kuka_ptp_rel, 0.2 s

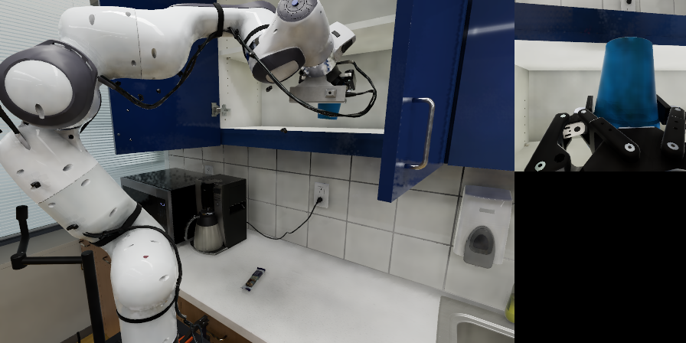R joints -27 -32 -2 -121 53 138 -63, 521 -178 760, 92 13 -38, -14 99 0, 78. Camera -249 -474 696, 79 58 -21, 60 -80 0

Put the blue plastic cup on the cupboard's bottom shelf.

PTP_REL {A1 0.57, A2 3.52, A3 1.05, A4 2.55, A5 0.51, A6 1.79, A7 0.10}
